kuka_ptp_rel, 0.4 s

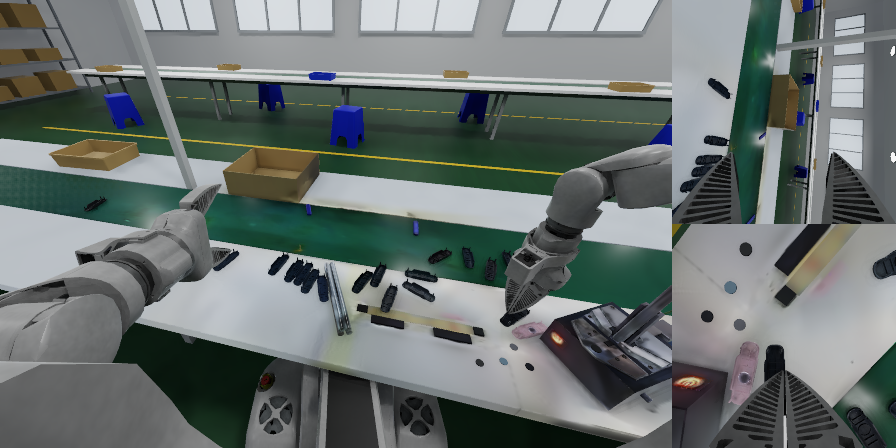R joints 37 -70 -153 -100 2 4 55, 178 -400 23, 0 0 -100, 88 48 0, 0. L joints 127 -10 -8 -168 -97 10 55, 186 251 277, 94 0 -33, 33 3 94, 119. Base. Camera -236 26 577, 81 1 -59, 1 -100 0

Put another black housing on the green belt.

R: PTP_REL {A1 5.29, A2 -2.24, A3 -0.35, A4 -1.86, A5 0.01, A6 0.20, A7 4.56}
